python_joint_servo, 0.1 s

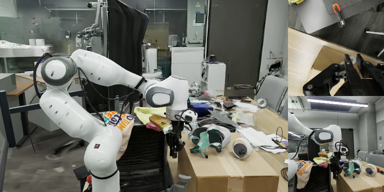R joints -50 -47 30 -160 23 114 -20, 293 -99 324, -2 0 -100, 32 95 -1, 13. Camera -526 -789 878, 66 71 -26, 73 -68 0
arm.servo_j([-0.874, -0.817, 0.532, -2.791, 0.393, 1.987, -0.349])
arm.gripper.move(0.013)

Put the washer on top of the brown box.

arm.servo_j([-0.971, -0.679, 0.532, -2.675, 0.347, 2.030, -0.357])
